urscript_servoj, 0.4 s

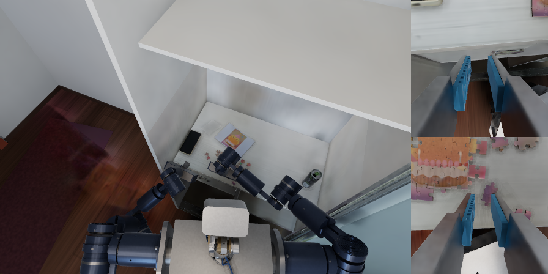R joints -37 116 43 -44 5 94 71, 447 -42 39, 28 -16 -95, -37 -93 4, 16. L joints -103 -96 145 -114 7 101 -28, 445 169 70, 43 -21 -88, -43 -90 1, 17. Camera -83 37 1326, 51 3 -86, 5 -100 -1
servoj([-0.6421, 2.0267, 0.7575, -0.7644, 0.0916, 1.6357, 1.2328]) # right
rq_move(210) # right
servoj([-1.8029, -1.6816, 2.5233, -1.9831, 0.1235, 1.7670, -0.4857]) # left
rq_move(208) # left

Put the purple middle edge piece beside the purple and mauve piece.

servoj([-0.5871, 2.0682, 0.7065, -0.6731, 0.0464, 1.6426, 1.4771]) # right
rq_move(212) # right
rq_move(212) # left
